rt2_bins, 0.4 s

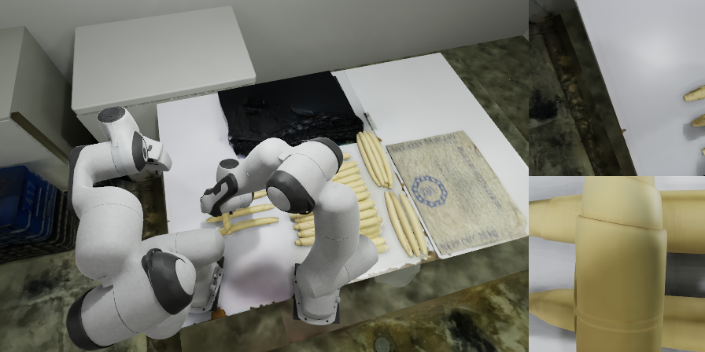R 234 163 57, -32 10 -94, 32 -93 -21, 34. L 263 415 337, -4 3 -100, -2 -100 -3, 78. Camera -174 -14 1209, 46 2 -89, 8 -100 2

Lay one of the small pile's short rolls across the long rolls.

0 128 128 128 128 128 127 107 128 128 128 128 128 128 1
